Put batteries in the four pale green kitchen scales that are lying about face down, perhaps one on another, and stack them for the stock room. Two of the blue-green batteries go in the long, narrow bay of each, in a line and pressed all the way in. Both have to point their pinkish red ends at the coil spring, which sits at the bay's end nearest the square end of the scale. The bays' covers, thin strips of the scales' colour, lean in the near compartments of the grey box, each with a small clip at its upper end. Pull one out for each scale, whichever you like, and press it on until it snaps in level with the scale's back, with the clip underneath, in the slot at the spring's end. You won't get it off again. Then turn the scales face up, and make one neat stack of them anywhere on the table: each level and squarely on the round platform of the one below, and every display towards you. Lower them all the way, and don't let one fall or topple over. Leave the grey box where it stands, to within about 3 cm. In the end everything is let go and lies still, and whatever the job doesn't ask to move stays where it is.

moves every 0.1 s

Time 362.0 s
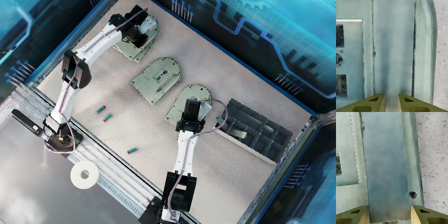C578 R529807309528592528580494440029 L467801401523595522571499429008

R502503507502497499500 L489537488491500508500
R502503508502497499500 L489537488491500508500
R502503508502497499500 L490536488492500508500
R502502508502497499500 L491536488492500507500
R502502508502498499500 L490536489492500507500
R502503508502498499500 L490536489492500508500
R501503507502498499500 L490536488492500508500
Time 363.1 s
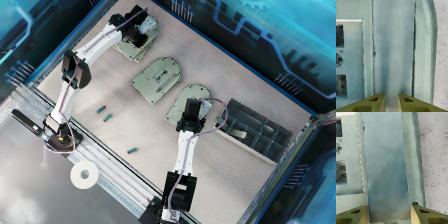C578 R530807311529591531581495442029 L467801401523595522571499429008

R499505499 L490536488492500508500
R499504499 L490536488492500508500
R499502499 L490536488492500508500
L489536489492500508500
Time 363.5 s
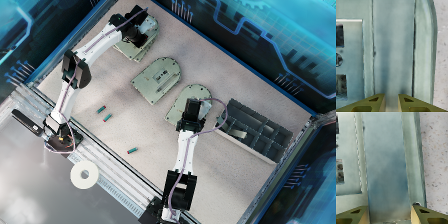C578 R530808311528591530581494442029 L467801401523595522571499429008

L490536489492500508500
L490536489492500507500
L492521492495500504500
L494506494499500502500
L495500494500500500500
L498486496503500498500
L499472500506500495500
L501466500507500494500
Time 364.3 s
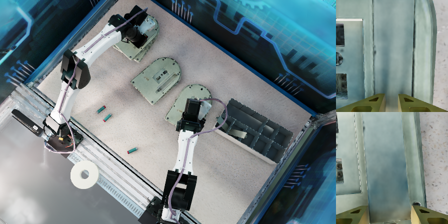C578 R530808311528591530581494442029 L467801401524594523571499429008

L500463486506501494500
L501461473505502495500
L500461464504503495500
L504468459503504495500
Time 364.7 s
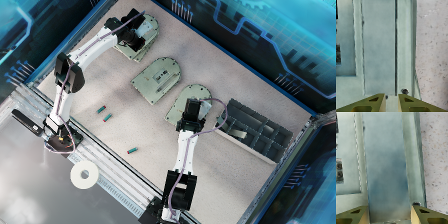C578 R530808311528591530581494442029 L465796393524594523570499428008

L504478457502504495500
L502486456501504496500
L502488470502503496500
L503488470502503495507
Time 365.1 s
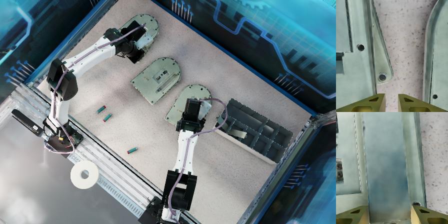C578 R530808311528591530581494442029 L465796380523595519567498426009

L503488468502503494507
L501490459501503495500
L503486468502503495500
L504486468503503495500
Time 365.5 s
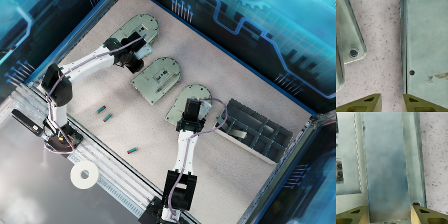C578 R530808311528591530581494442029 L464797368523596516564497423014

L503489467502503495500
L499493458501503496500
L501491468501503496500
L501491468502503495505
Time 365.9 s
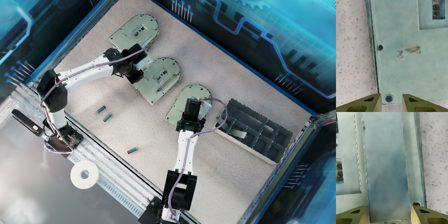C578 R530808311528591530581494442029 L464798357523596513561496421015

L501492467502502496505
L497496458501502497500
L500493467501502496500
L499493468501502496500
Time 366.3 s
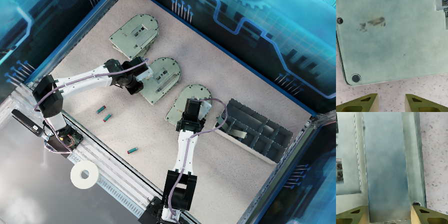C578 R530808311528591530581494442029 L464799345522597510558495419018

L499494467502502496500
L496497460501502497500
L498495467501502497500
R500500500500500500514 L499495468501501497505
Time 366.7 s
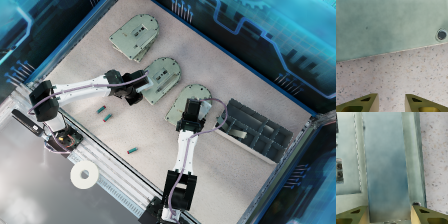C578 R530808311528591530581494442030 L463801333521597508555495417020

R500499500500500500513 L498497467502501497505
R500500500500500500508 L494499460501502498500
L496497468501502497500
L497496470501501497500
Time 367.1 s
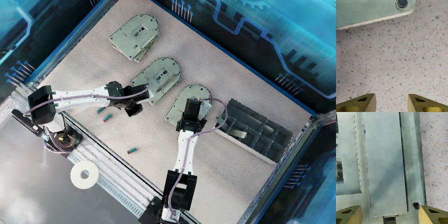C578 R530808311528591530581494442040 L463802322520598507552496415023

L496498469502500497500
L495500461502501498500
L495498468501501498500
L496498470501501497505
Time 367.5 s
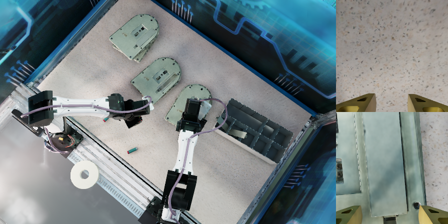C578 R530808311528591530581494442040 L462804310518598506549497413024

L494499469501500498505
L493500462501501498500
L495498469
R501492501498499502500 L494500471501500498500
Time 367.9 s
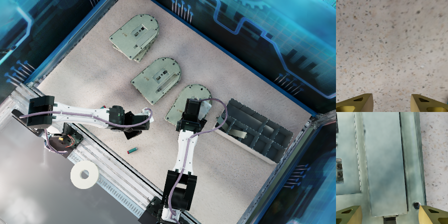C578 R530808310528591530581494442040 L462805298517598506546497411027

R502484503495497505500 L493501470501500498500
R502477504494496506500 L493503465502501499500
R503480505495496506500 L493503470
R501491498491496506500 L494504477
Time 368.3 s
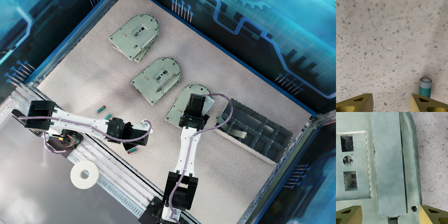C578 R531801314525592530582497442040 L461805287518598505543497410027

R499500493488495506500 L494505482501499500500
R499502494488495506500 L495506484
R499500494489496506500 L495507484502500501500
R499498495491496505500 L497505487
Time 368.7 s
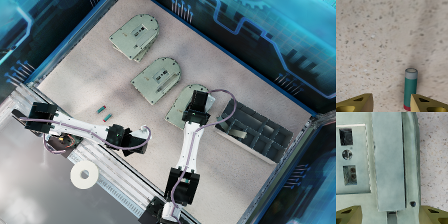C578 R531800313520595523583496445040 L460807282517598506543498410027

R499498495492497504500 L498503490
R499500495493497504500 L500501492501500499500
R500500495493497504500 L501499492
R501500496494497504500 L502499492
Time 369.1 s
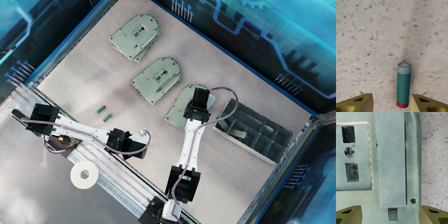C578 R531799314517597520584496446040 L459808279515599506543499410027

R501499497494497503500 L502498491
R501499497495497503500 L503498493
R500500497496498502500 L503497496
R500501496496498502500 L503497499
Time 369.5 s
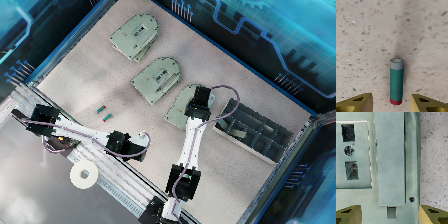C578 R531799313515597518585496447040 L459809277515599506543499410027

R500501497497498502500 L504496499
R501501498497498501500 L503497499
R501501498 L503497499
L503497499
